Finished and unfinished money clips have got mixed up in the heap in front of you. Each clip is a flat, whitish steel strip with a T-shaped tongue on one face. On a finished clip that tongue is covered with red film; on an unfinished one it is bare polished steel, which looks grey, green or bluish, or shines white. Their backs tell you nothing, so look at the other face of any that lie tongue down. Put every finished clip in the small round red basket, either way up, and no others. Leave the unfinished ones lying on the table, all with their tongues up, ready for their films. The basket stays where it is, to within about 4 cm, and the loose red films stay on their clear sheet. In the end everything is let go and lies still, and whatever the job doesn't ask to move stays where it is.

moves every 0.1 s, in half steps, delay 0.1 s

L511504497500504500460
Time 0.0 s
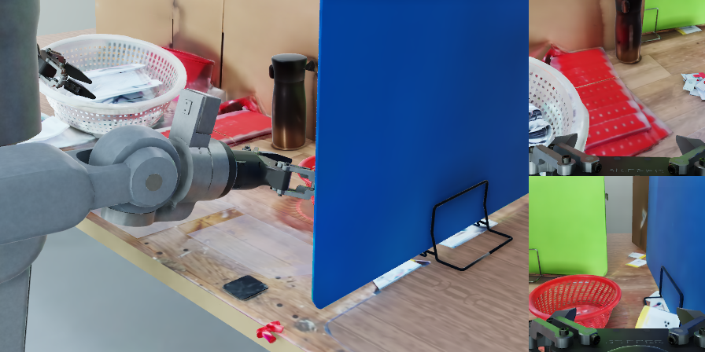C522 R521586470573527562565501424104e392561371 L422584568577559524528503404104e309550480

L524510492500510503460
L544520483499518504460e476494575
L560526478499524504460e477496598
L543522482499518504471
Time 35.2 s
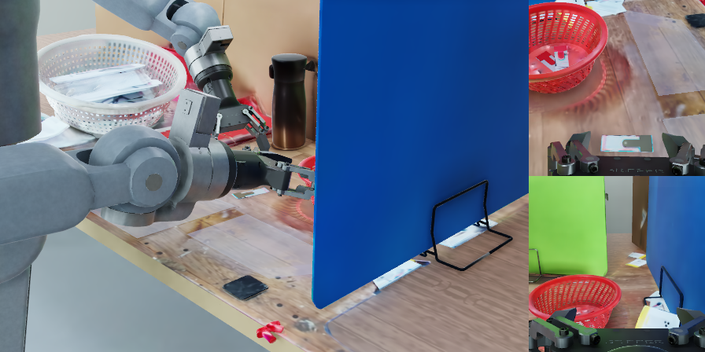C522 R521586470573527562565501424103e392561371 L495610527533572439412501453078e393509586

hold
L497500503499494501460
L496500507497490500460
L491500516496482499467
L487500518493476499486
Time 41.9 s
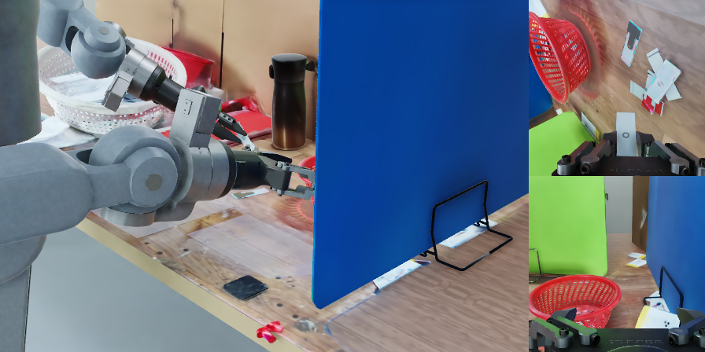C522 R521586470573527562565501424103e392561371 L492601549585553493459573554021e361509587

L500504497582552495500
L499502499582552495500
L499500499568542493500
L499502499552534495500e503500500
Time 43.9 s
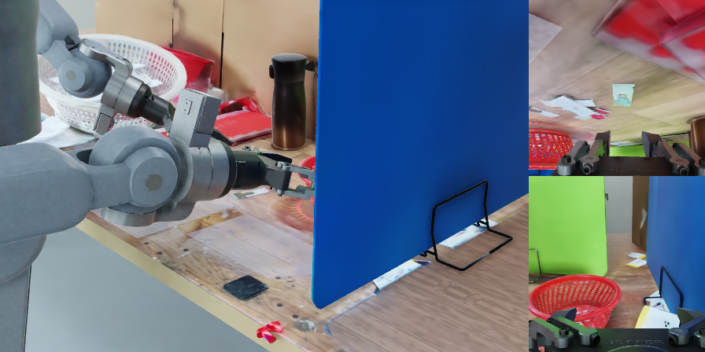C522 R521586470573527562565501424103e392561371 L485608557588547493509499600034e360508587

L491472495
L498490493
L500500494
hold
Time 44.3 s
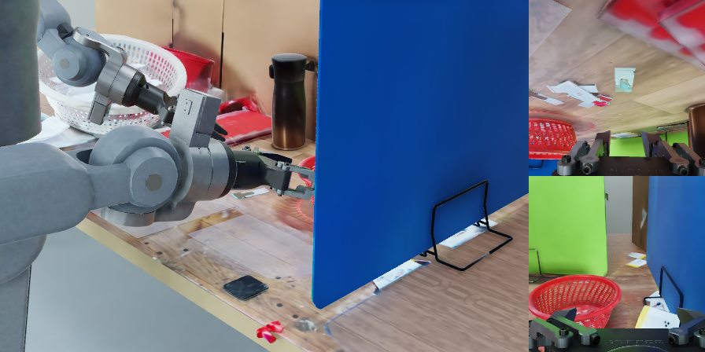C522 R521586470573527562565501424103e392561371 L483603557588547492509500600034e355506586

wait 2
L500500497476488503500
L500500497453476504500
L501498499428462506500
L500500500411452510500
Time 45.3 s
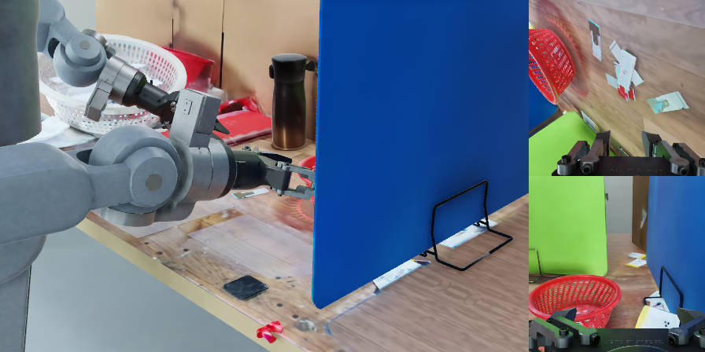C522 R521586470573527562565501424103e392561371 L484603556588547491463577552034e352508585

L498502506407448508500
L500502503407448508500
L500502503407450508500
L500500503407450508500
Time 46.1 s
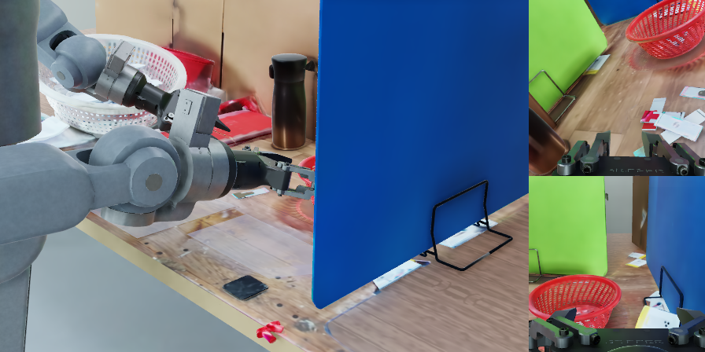C522 R521586470573527562565501424103e392561371 L483603556588547492470541414034e347514583

L499502499468478503500
L495506493488488505500
L495504482491486508500
L496504478488478508500
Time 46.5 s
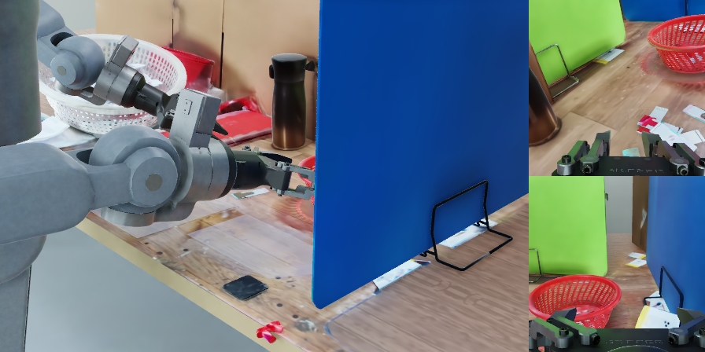C522 R521586470573527562565501424103e392561371 L483604556587549495483521404034e346516581

L495506463485474511500
L493508459484474512500
L495506458482474511500
L492508461482472511500
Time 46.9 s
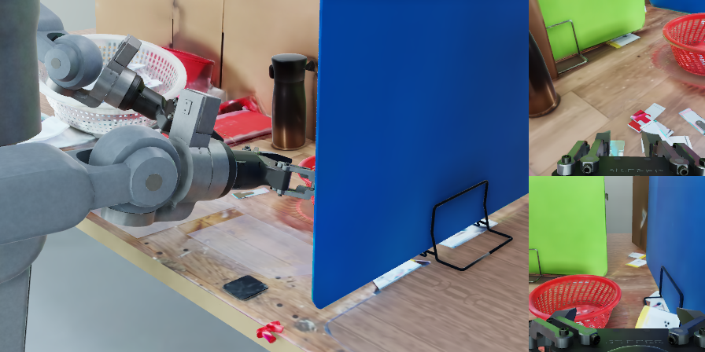C522 R521586470573527562565501424103e392561371 L482606551583556506501510400034e348520581

L493506459484472512500
L493506459484472512500
L495504463485474511500e525550487
L494506468486478509500e520546486
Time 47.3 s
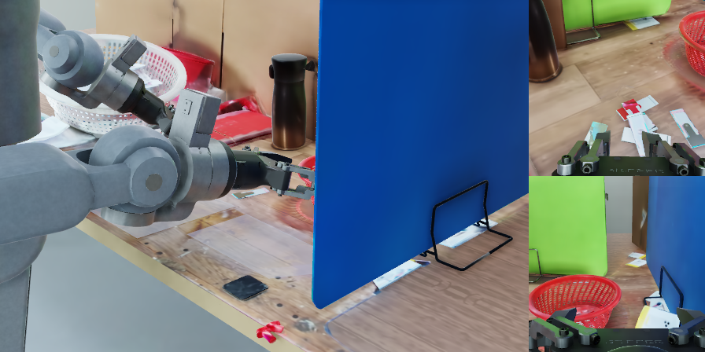C522 R521586470573527562565501424103e392561371 L480608544575564517522500402034e354527580

L496504475489482506500
L496504480492486506500
L498502485493488505500
L499502486495490503500
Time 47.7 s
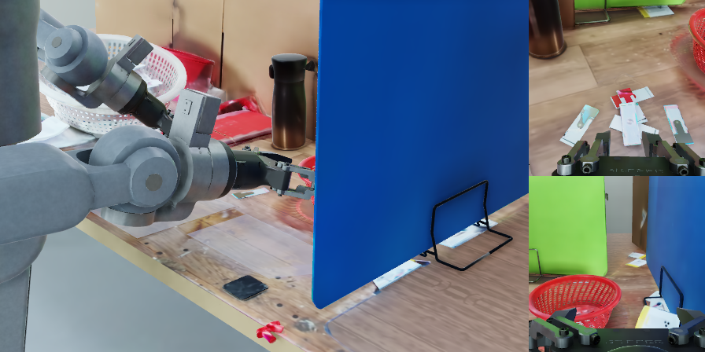C522 R521586470573527562565501424103e392561371 L479609540569569521534494406034e358534578

L498502487495490503500
L499502492495492503500
L499502492495492503500
L498502493495492503500
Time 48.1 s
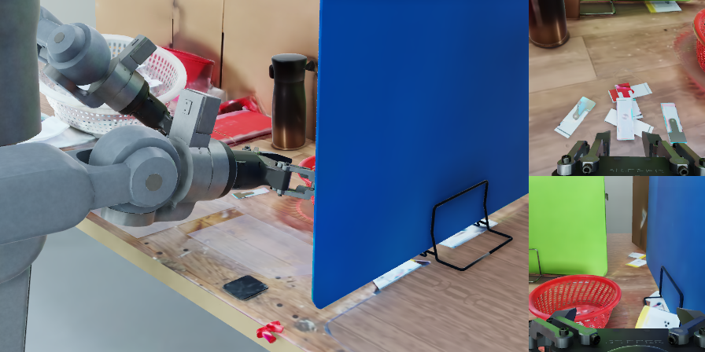C522 R521586470573527562565501424103e392561371 L478609538566572523540492409034e361537577

L498502493
hold
hold
hold
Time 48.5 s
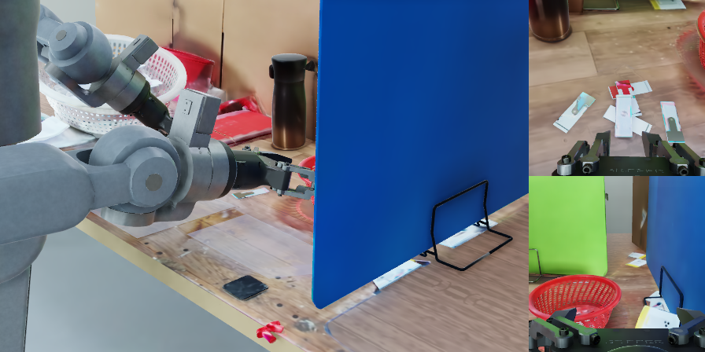C522 R521586470573527562565501424103e392561371 L478610537565573523543491410034e362538577

hold
L520506507
L539514516
L556522531
L560528538
L543522530
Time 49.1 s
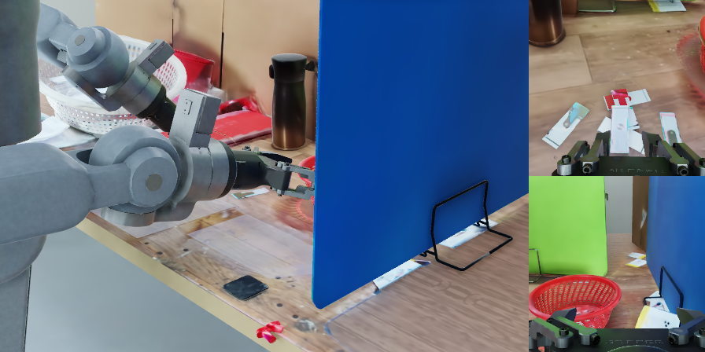C522 R521586470573527562565501424103e392561371 L486613539565573522542490410034e366541576

L524522521501498499500e504516490
L513526512e499518489
L505526507
L502516507
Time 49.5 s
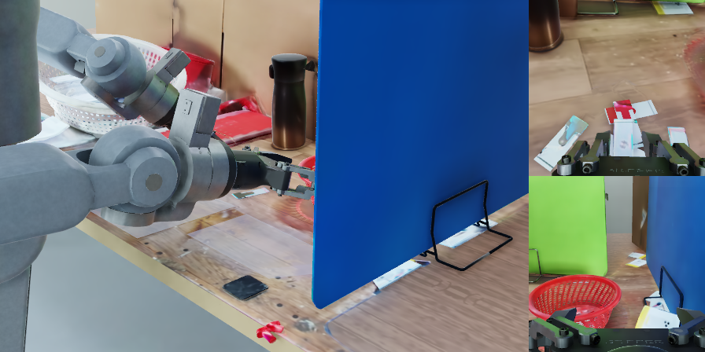C522 R521586470573527562565501424103e392561371 L491617542565572523543490410034e369543574

L500508503500500500482
L500504503500500500482
L499504501500500500486
L499504501501500501495
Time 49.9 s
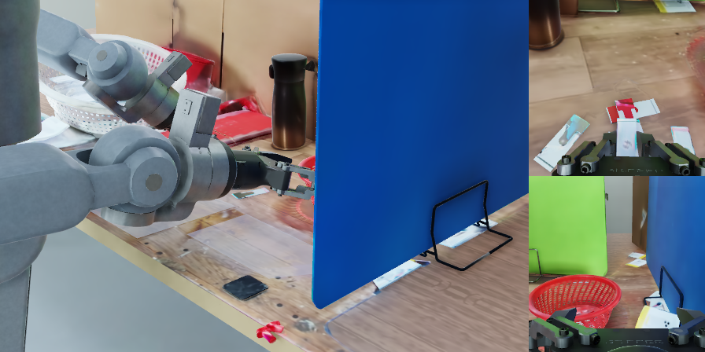C522 R521586470573527562565501424103e392561371 L492618542565572523543489410022e369544574

L499498501501500501495
L499492501500500500495
L499472501501504499505
L501454501504508496500
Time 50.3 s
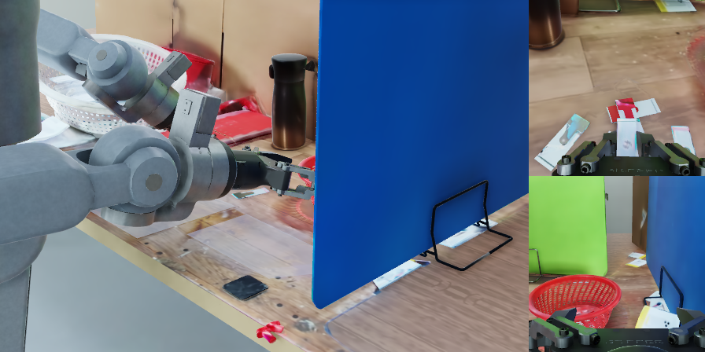C522 R521586470573527562565501424103e392561371 L491617542565572523543490410022e368543574

L506448500509516487500
L504452496513524482500
L496462496512524484500
L498460496512524484500e458472508
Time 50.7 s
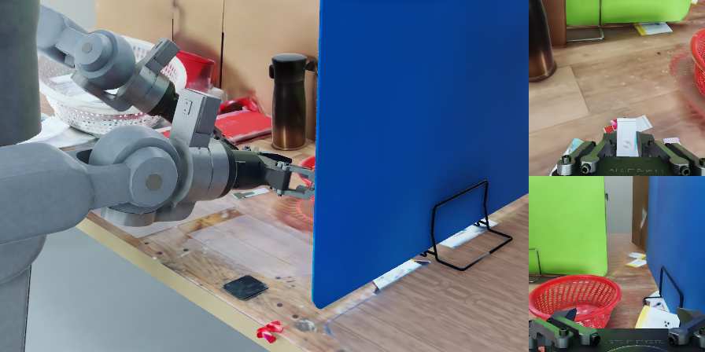C522 R521586470573527562565501424103e392561371 L492608543574564519530493405022e363538577

L501468499512520487500e465480504
L499478499509516490500
L499488499502508494500
L496496499
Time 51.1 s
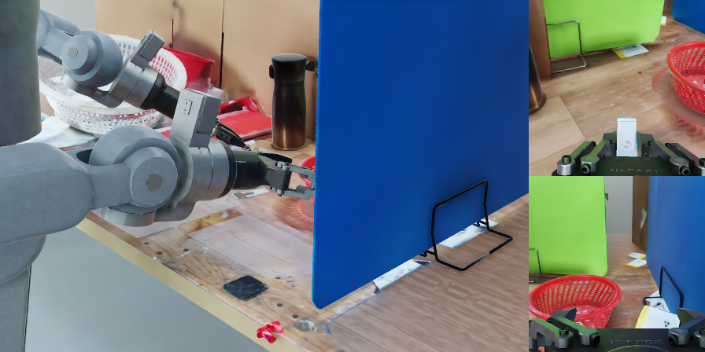C522 R521586470573527562565501424103e392561371 L492602543582556513517498402022e357534578

L498498496
hold
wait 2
L500496497500504500500
L501492499501508499500
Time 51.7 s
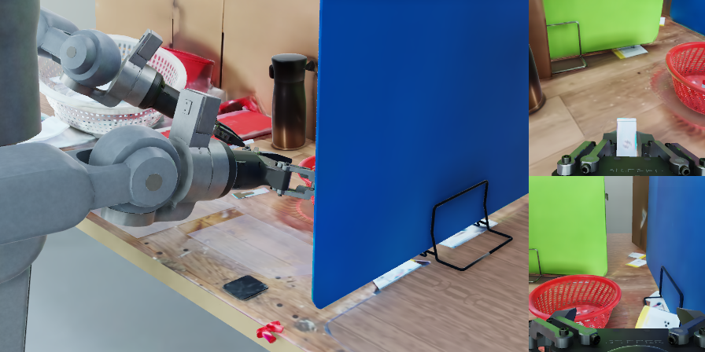C522 R521586470573527562565501424103e392561371 L492602542582556512516498401022e356533578

L501490501501510499500
L500490503501510499500
L500496503523520501500
L500500503541530505500
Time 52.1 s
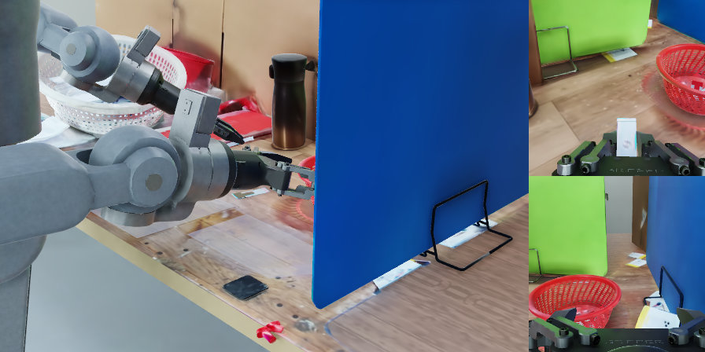C522 R521586470573527562565501424103e392561371 L492600542583555507508501400022e355530579

L500502503563542508500
L502500507580550507500
L500500506583554506500e513482509
L499502504581554508500e513480509
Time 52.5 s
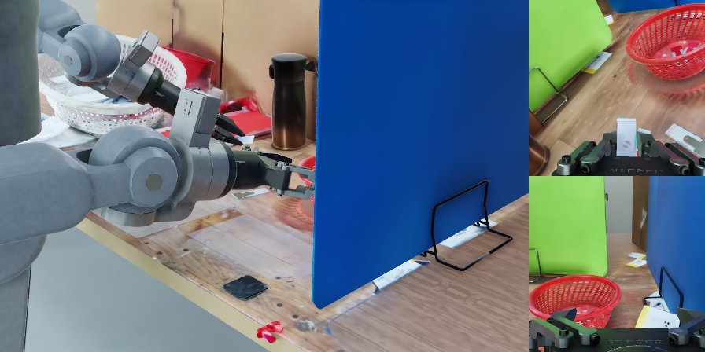C522 R521586470573527562565501424103e392561371 L492600541583555506476547415022e357526582

L499502507583554506500
L502502504583554506500
L501502508584554508500
L502500507584554508500
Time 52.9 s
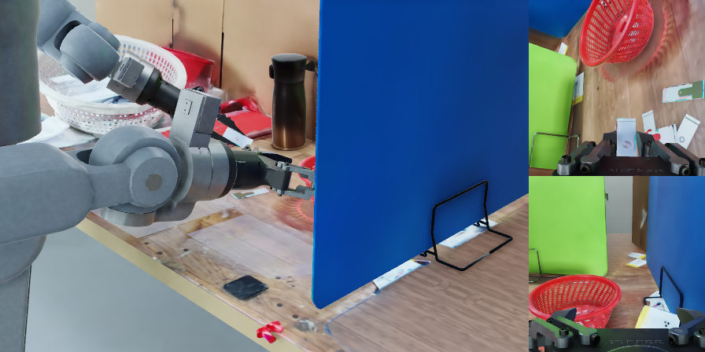C522 R521586470573527562565501424103e392561371 L491600542583555506448581472022e361520584

L503498505583554506500e528472511
L503498503583554506500e523478507
L502500504583554506500
L501500501583554506500
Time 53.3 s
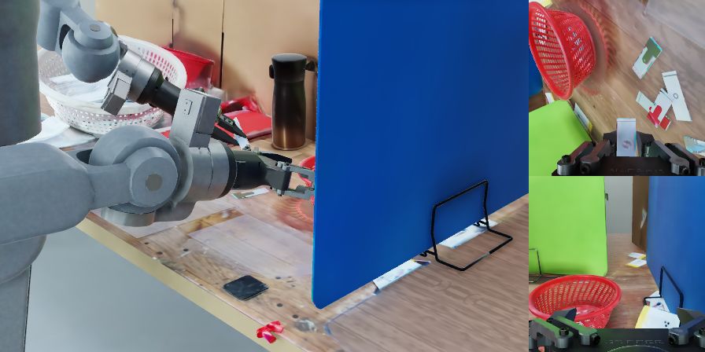C522 R521586470573527562565501424103e392561371 L491600542583555507448573544022e367514586

L503498503583554506500
L501498501583554506500e519484503
L503498503570544506500e507494501
L500500503553534504500
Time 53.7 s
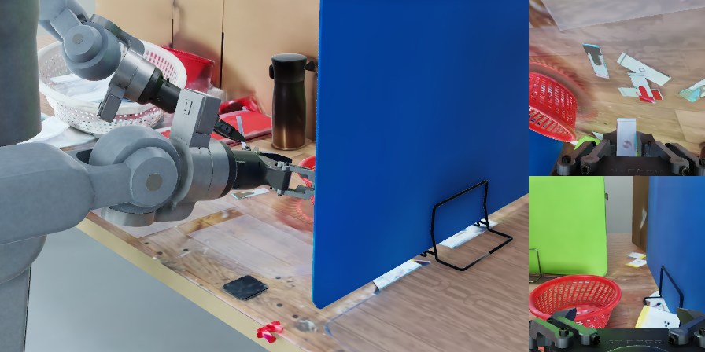C522 R521586470573527562565501424103e392561371 L492600543583555507473528592022e373508588

L489506501530526500500
L476512506512516495500
L454526515509518492500
L442534518512526492500
